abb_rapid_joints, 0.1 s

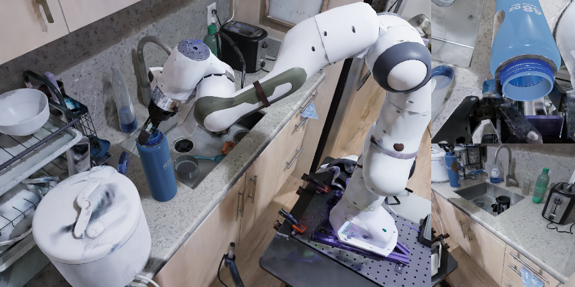R joints 13 3 15 -116 -13 146 20, 604 306 431, 45 12 -88, -27 96 0, 62. Camera 49 772 1095, 39 -58 -71, -83 -56 0
MoveAbsJ [13.0,3.1,15.3,-115.8,-12.9,145.5,19.5], vmax, fine, tool0;
g_MoveTo 62.4;

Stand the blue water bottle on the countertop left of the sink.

MoveAbsJ [12.7,3.2,15.1,-117.1,-13.5,149.4,19.1], vmax, fine, tool0;
g_MoveTo 88.2;
